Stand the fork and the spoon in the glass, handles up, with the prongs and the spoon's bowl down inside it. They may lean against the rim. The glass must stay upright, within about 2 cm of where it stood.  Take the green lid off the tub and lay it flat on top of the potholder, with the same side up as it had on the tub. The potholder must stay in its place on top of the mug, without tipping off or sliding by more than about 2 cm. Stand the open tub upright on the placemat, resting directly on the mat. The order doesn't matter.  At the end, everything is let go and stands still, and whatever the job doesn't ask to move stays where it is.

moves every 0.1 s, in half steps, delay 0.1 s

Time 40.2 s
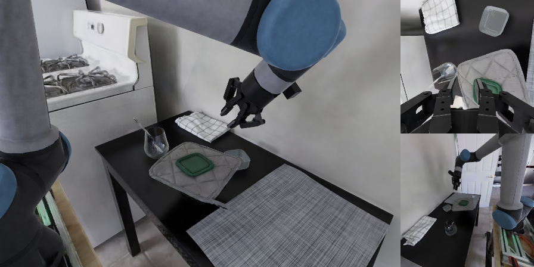C532 R518569380461582543546557432030

R501496502
R501496502
hold
hold
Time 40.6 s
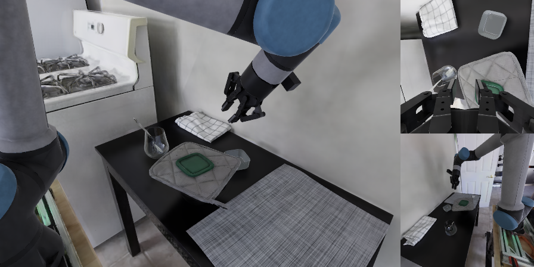C532 R519568382463583542546556430030

hold
R503506505497500499500
R508526514487500498500
R518558527476502498500
R527588542466506494500
R535610559459510489500
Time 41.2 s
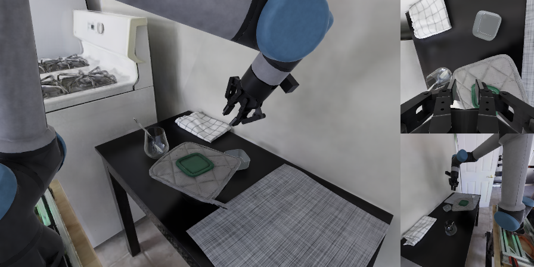C532 R521574384464587534546548425030

R537622574455514483500
R535628584455518478500
R532626590459520473500
R524618592464522470500
